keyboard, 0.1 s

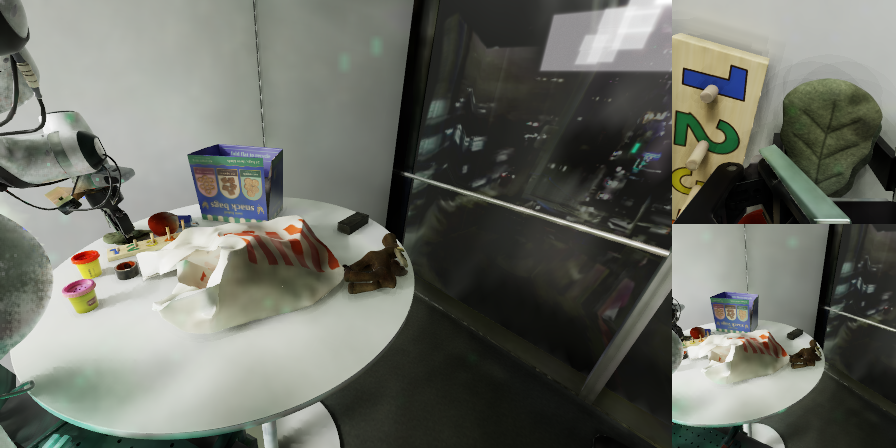R -600 417 725, 9 99 11, -80 1 60, 62. Camera 426, 2 43 90, 100 -4 0

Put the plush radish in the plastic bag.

> x41
